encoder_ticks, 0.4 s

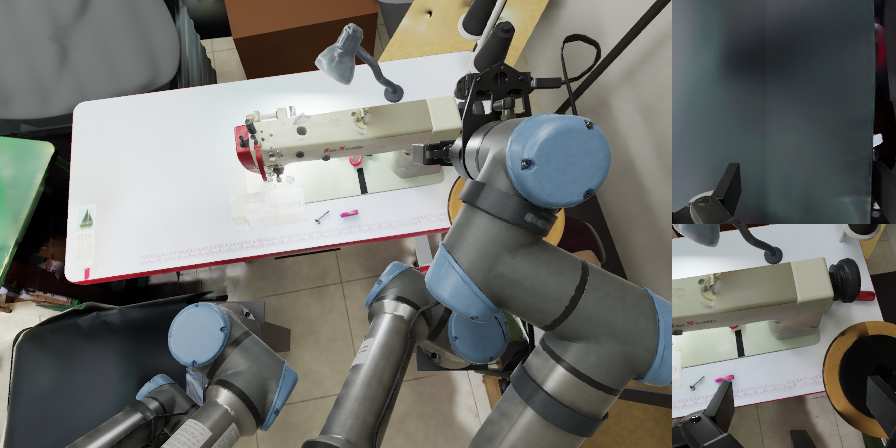R joints 61 -145 115 -86 -76 -28, 264 -187 420, 48 -1 -88, 1 -100 1, 88. L joints 231 -36 152 -208 -123 137, -212 445 -156, 31 44 -84, 12 -90 -42, 85. Camera -26 -7 986, 29 1 -96, -1 -100 -1
2739,401,3354,1071,1179,1733,88,4677,1633,3776,-315,651,3604,85

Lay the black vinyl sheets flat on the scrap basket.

2739,401,3354,1071,1179,1733,88,4744,1577,3788,-224,651,3684,85
